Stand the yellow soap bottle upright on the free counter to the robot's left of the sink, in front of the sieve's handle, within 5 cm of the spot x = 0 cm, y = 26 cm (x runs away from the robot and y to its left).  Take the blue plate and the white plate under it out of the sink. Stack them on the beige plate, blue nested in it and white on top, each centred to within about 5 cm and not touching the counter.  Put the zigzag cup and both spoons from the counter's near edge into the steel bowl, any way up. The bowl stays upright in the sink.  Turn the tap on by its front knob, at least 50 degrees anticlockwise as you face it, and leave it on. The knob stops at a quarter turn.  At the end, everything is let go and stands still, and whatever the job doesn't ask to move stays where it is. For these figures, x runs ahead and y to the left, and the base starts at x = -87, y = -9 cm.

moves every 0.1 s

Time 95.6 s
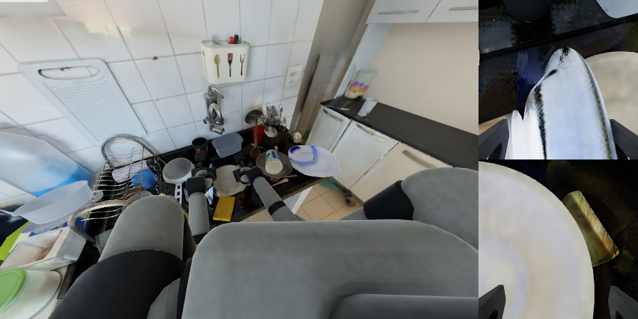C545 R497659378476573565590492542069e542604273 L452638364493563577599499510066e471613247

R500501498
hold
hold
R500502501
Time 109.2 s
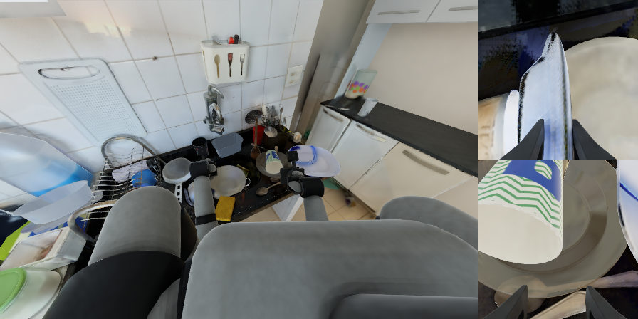C545 R552634356497564577600500504038e553613239 L453639365488577563598500519017e474611259

L503498501
L502499500
L502499500
L502500500
L502499500
L502499500
L502499500
L502498501
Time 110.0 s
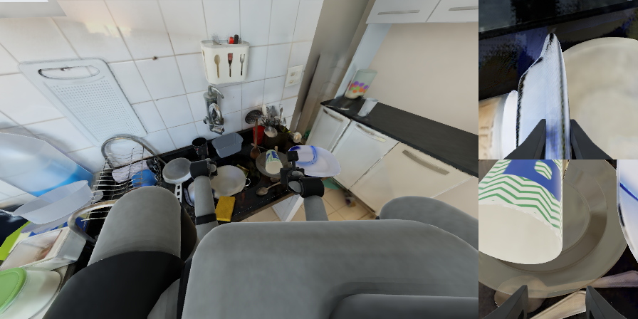C545 R552634356497564577600500504038e553613239 L454638365488577563598500519015e474610259

L501498500
hold
hold
hold
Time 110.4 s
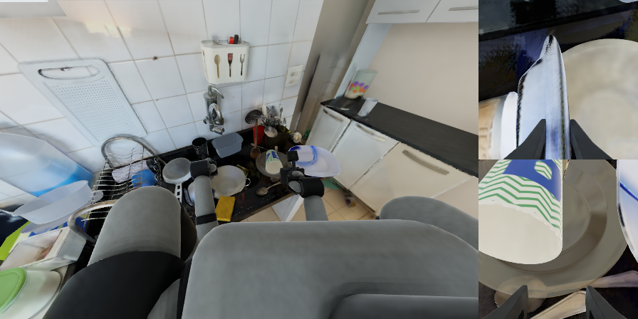C545 R552634356497564577600500504038e553613239 L454638366488577563598499519015e475610259

hold
hold
hold
L500500500
hold
hold
L500500500
L501500500499500500495
L501500500499500500495
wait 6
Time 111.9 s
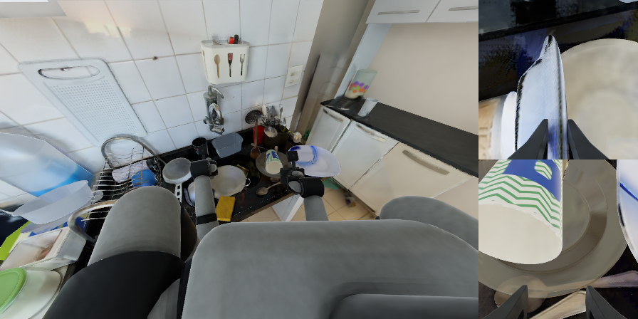C545 R552634356497564577600500504038e553613239 L454638366488577563598500519013e475610259

L500499500
hold
L500498500
L500497500
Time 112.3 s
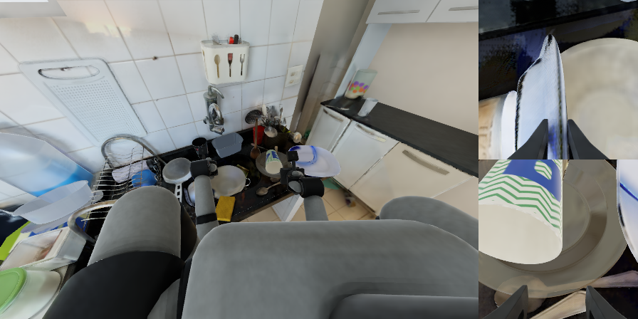C545 R552634356497564577600500504038e553613239 L454638366488577563598500519013e475610259

L501498500
L501498500
L500498500
L500498500
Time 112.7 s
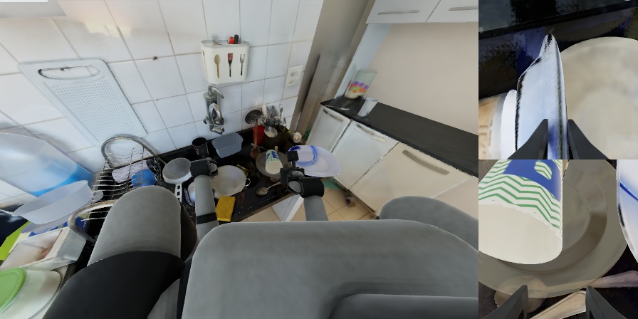C545 R552634356497564577600500504038e553613239 L454638365488577562598500519013e475610259

L500497501
L500496501
L500496501
L500497501
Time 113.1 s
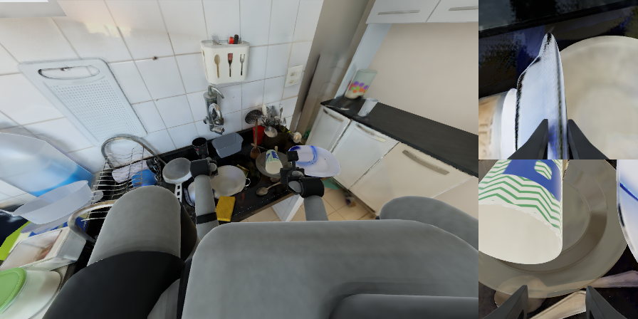C545 R552634356497564577600500504038e553613239 L454638365488578562598500519013e475610260

L500497502
L500496502
L500497501
L500497501
L500497501
L500497501
L500497501
L500498501
L500498501
L500498501
L500498501
L500498501
L500498501
L500498501
L500498501
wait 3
L500499501
L500500501
L500501501
L500503500
L499505499500500500505
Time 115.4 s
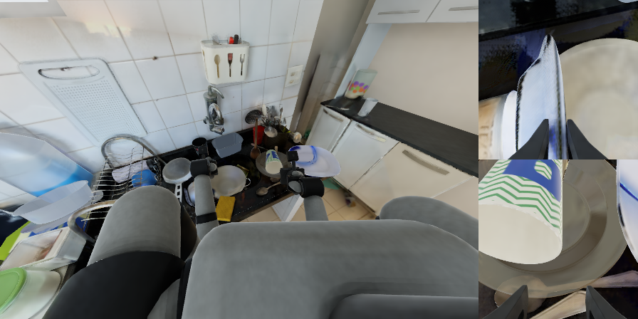C545 R552634356497564577600500504038e553613239 L454637366488577563598500519012e475610260

L498506499500500500505
L496510495498500500522
L493511494497500500520
L494513494497500500521
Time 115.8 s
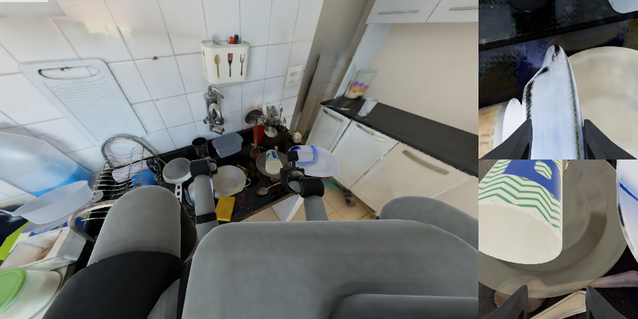C545 R552634356497564577600500504038e553613239 L454636367488575565598500519034e474610260

L494513494497499500512
L497512494497499500506
L499513494496499499500
L500513494496500499500
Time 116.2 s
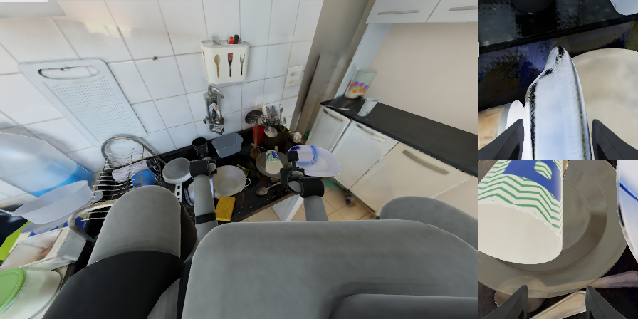C545 R552634356497564577600500504038e553613239 L453636367488575565598500519045e474610260

L501513495496500500500
L502512495497499500500
L502512495497499500500
L504512495496500499500
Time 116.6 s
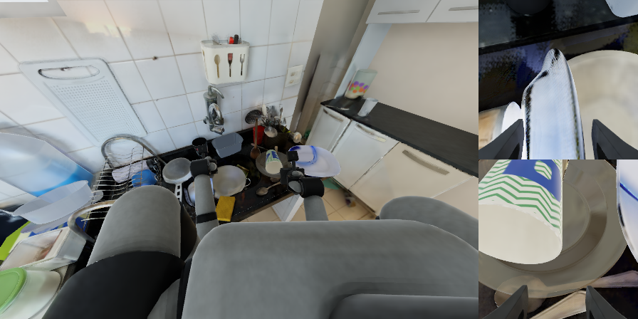C545 R552634356497564577600500504038e553613239 L454636368488575565598499519045e475610260

L503513494496500500500
L502513495496500500500
L503513495496499500500
L502512495497499500500e507500499
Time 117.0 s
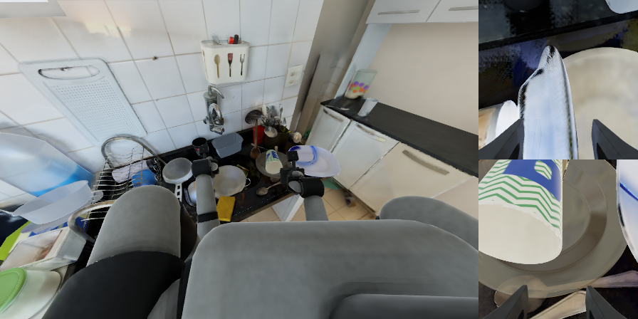C545 R552634356497564577600500504038e553613239 L455637368487575565598500519045e475610260

L503511495
L503512494497500499500
L502512493496500499500
L501513493496500499500
